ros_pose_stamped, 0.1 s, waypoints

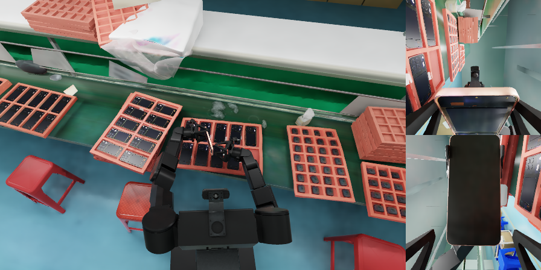R 473 -38 194, 29 96 0, 0 0 -100, 97. L 586 16 193, -4 -100 0, -1 0 100, 76. Camera -149 40 1312, 54 0 -84, -3 -100 -2
right_pose: {position: {x: 0.4732, y: -0.0385, z: 0.1938}, orientation: {x: -0.700, y: 0.104, z: -0.107, w: 0.699}}
right_gripper: {position: 0.0974}
left_pose: {position: {x: 0.5858, y: 0.0158, z: 0.1928}, orientation: {x: 0.708, y: -0.016, z: -0.012, w: 0.706}}
left_gripper: {position: 0.0764}

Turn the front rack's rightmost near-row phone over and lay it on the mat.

right_pose: {position: {x: 0.4755, y: -0.0337, z: 0.1930}, orientation: {x: -0.704, y: 0.108, z: -0.105, w: 0.694}}
right_gripper: {position: 0.0989}
left_pose: {position: {x: 0.5860, y: 0.0165, z: 0.1931}, orientation: {x: 0.706, y: -0.018, z: -0.011, w: 0.707}}
left_gripper: {position: 0.0361}
